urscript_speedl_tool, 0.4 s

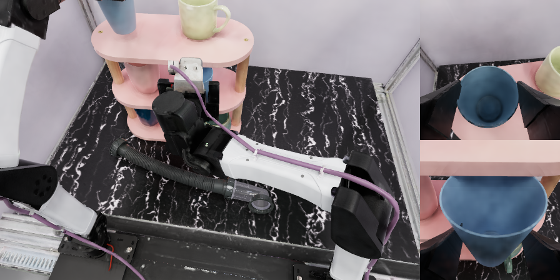R -37 477 459, 10 8 99, 99 -3 -10, 75. L -201 263 571, 24 17 96, 97 0 -24, 75. Camera 767, 0 83 56, 100 0 0

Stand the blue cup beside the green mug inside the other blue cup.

speedl(in_tool([0.002, -0.001, -0.003, 0.00, 0.00, 0.00]), a=5) # right
rq_move(73) # right
speedl(in_tool([0.001, 0.003, -0.006, 0.00, 0.01, 0.00]), a=5) # left
rq_move(81) # left
